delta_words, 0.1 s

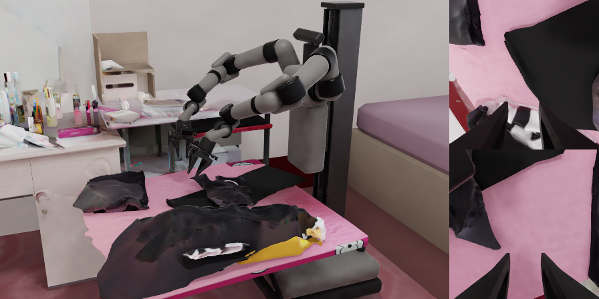R -166 697 1846, -3 92 -38, -97 -12 -21, 30. L -114 701 1678, -44 85 -28, 85 50 18, 29. Camera 825, 0 34 94, 100 0 0

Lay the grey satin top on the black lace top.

R left 36 down 1 near 2 tipnear 1 tipleft 3 open 1 L left 40 near 7 tipnear 1 ccw 1 tipleft 3 open 1
